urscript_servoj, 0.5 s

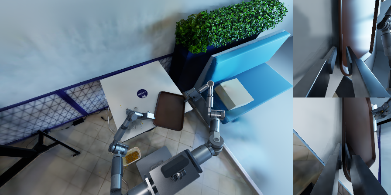R joints 158 -39 -98 -48 91 129 -145, 471 -523 22, 4 78 -63, 46 54 70, 6. L joints -153 -106 142 -68 -76 83 -32, 463 -120 24, -25 -67 -70, -49 -53 69, 17. Camera 103 145 1203, 44 -23 -87, -47 -88 0
servoj([2.7608, -0.6838, -1.7187, -0.8414, 1.5943, 2.2541, -2.5285]) # right
rq_move(235) # right
servoj([-2.6665, -1.8494, 2.4701, -1.1782, -1.3194, 1.4468, -0.5560]) # left
rq_move(202) # left

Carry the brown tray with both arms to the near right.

servoj([2.7067, -0.6682, -1.6774, -0.9118, 1.6197, 2.2195, -2.4597]) # right
rq_move(255) # right
servoj([-2.7056, -1.7350, 2.4705, -1.3744, -1.3200, 1.4267, -0.6746]) # left
rq_move(137) # left
